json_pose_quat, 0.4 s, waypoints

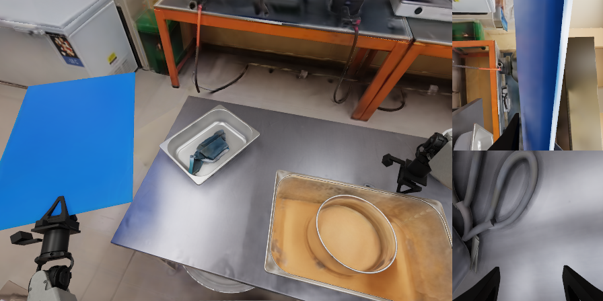R 525 -584 68, -18 7 -98, 80 -57 -19, 55. L 415 539 221, 97 21 10, -10 -2 99, 8. Base. Head 0 55. Camera 161 59 832, 57 0 -82, 0 -100 -1
{"right": {"position": [0.525, -0.584, 0.068], "rotation": [0.075, -0.884, -0.458, 0.063], "gripper": 0.055}, "left": {"position": [0.415, 0.539, 0.221], "rotation": [0.467, 0.422, 0.520, 0.577], "gripper": 0.008}, "base": [0.000, 0.000, 0.000], "head": [0.001, 0.968]}

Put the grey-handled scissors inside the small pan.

{"right": {"position": [0.528, -0.489, 0.054], "rotation": [-0.030, -0.921, -0.358, 0.150], "gripper": 0.056}, "left": {"position": [0.414, 0.539, 0.220], "rotation": [0.466, 0.423, 0.521, 0.577], "gripper": 0.000}, "head": [0.000, 0.969]}
